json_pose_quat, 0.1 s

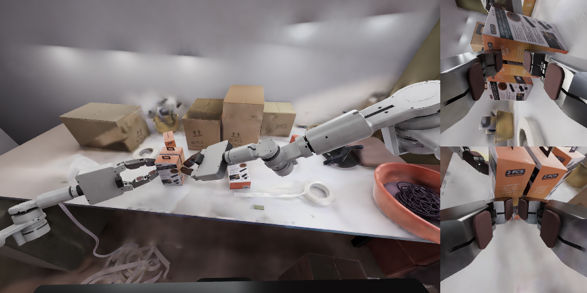R 576 185 102, 40 71 -57, 92 -33 24, 24. L 576 327 108, 52 -85 -11, -18 2 -98, 51. Base. Camera 56 2 638, 79 1 -62, -1 -100 -2
{"right": {"position": [0.576, 0.185, 0.102], "rotation": [0.173, -0.692, -0.554, -0.428], "gripper": 0.024}, "left": {"position": [0.576, 0.327, 0.108], "rotation": [0.132, -0.253, 0.701, -0.654], "gripper": 0.051}, "base": [0.000, 0.000, 0.000]}

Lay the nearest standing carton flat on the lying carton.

{"right": {"position": [0.575, 0.182, 0.090], "rotation": [0.185, -0.688, -0.562, -0.421]}, "left": {"position": [0.580, 0.332, 0.100], "rotation": [0.131, -0.254, 0.700, -0.654], "gripper": 0.050}}
